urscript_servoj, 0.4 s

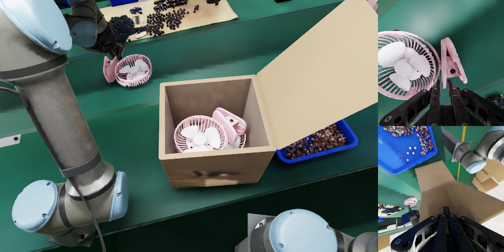R joints -110 -101 -71 -144 128 57, 374 -409 419, -35 75 -56, -91 -13 39, 1. L joints -73 -116 -99 -46 85 -153, 661 347 69, 14 -3 -99, 18 98 0, 21. Camera -80 -115 761, 51 12 -85, 13 -99 -7
servoj([-1.9181, -1.7661, -1.2347, -2.5161, 2.2316, 1.0032]) # right
rq_move(251) # right
servoj([-1.2724, -2.0285, -1.7312, -0.8078, 1.4770, -2.6644]) # left
rq_move(194) # left

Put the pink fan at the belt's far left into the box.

rq_move(254) # right
servoj([-1.2717, -2.0340, -1.7370, -0.7961, 1.4772, -2.6666]) # left
rq_move(255) # left
